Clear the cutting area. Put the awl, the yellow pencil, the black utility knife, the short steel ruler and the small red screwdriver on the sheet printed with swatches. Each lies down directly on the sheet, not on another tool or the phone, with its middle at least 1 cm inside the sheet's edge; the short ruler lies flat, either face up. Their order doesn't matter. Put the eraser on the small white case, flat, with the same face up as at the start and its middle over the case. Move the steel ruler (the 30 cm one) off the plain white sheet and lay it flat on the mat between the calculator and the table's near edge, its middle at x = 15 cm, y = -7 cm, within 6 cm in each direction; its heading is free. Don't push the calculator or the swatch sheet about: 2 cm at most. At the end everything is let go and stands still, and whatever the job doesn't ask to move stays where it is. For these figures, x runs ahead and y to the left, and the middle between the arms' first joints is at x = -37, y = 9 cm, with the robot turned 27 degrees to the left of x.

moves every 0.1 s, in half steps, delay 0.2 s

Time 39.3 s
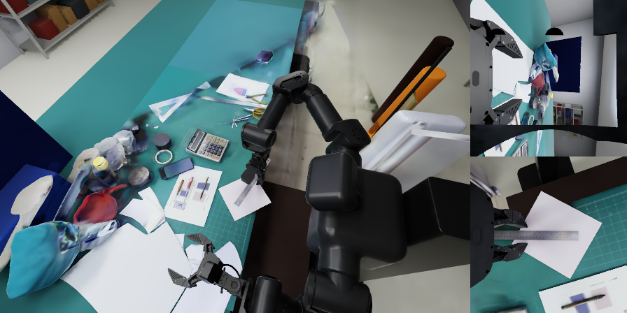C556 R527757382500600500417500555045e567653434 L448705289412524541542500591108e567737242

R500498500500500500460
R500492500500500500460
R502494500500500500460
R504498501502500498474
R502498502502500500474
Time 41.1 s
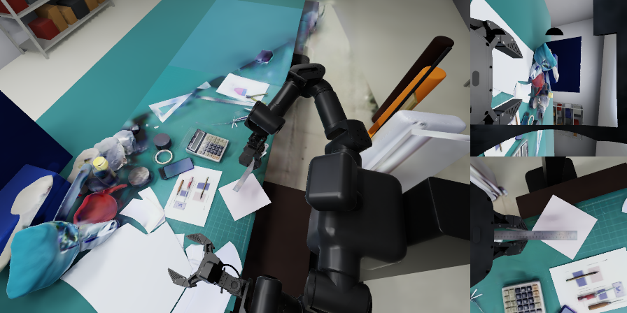C556 R524739396500600500415500553027e580647438 L448705289412524541542500591108e567737242

R482520615500496500490
R483534617
R491558588500500498490
R495572559500500498490
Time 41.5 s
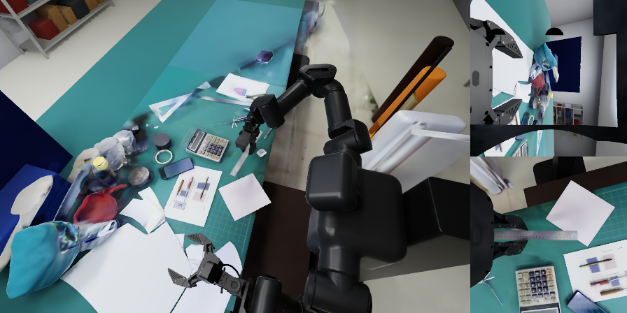C556 R519740418499600500413499548027e593650441 L448705289412524541542500591108e567737242

R503566526
R505552511
R504534499
R506524499e496514501
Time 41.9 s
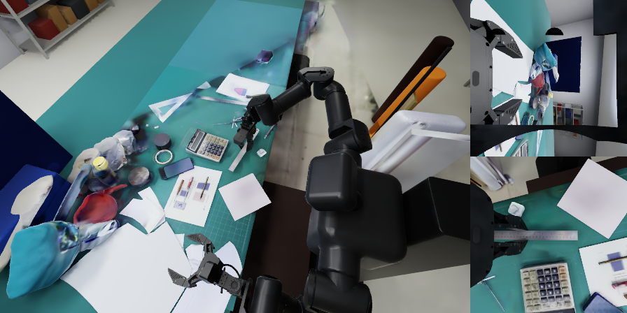C556 R517751428499600500413499549027e595654441 L448705289412524541542500591108e567737242

R504512499500498498515e500512500
R504506499500500498515
R502502500500500498514
R502502502500500500506
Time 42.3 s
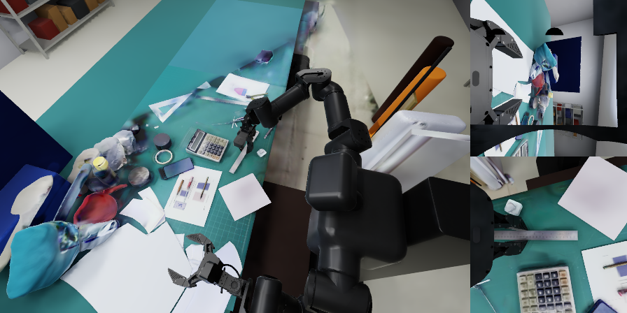C556 R517755428500600500412499548031e594655441 L448705289412524541542500591108e567737242

hold
hold
hold
hold
